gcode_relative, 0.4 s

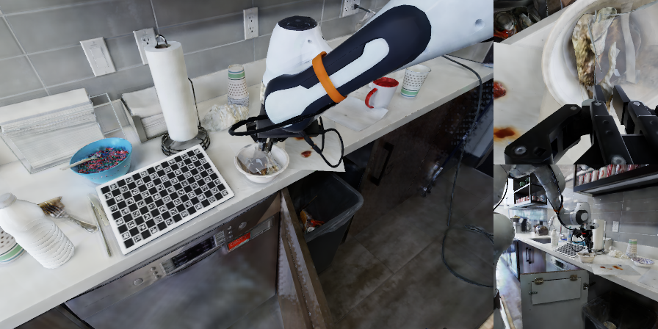R 666 180 86, 28 0 -96, 40 91 12, 16. Camera 178 514 530, 66 -36 -65, -52 -86 -5

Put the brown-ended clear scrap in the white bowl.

G91 G1 X0.0 Y0.0 Z0.0 A0.0 B0.0 C0.0 S0.0
